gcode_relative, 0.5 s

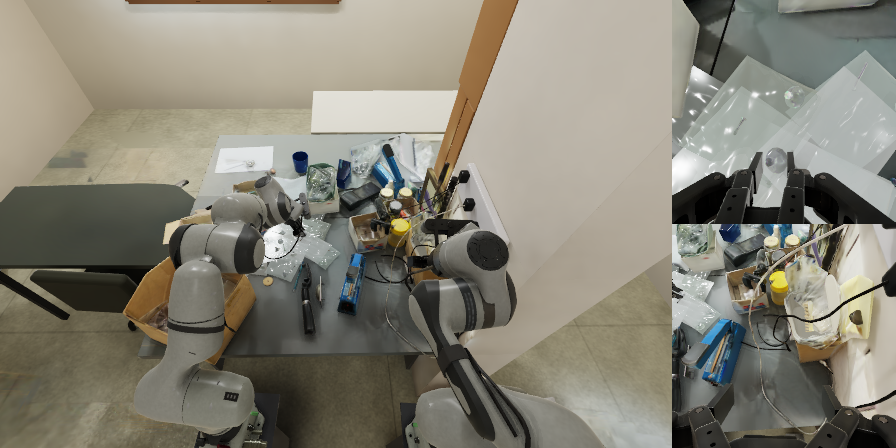R 350 -248 384, 48 -1 -88, 0 -100 1, 88. L 708 183 34, 9 -34 -94, -96 -26 1, 28. Camera -127 -9 1127, 63 3 -77, 6 -100 0

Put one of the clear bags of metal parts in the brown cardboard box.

T1 G91 G1 X4.6 Y12.3 Z-8.9 A0.1 B-0.6 C3.6 S81.4
T2 G91 G1 X-7.5 Y-2.3 Z18.1 A0.0 B0.0 C0.0 S0.2
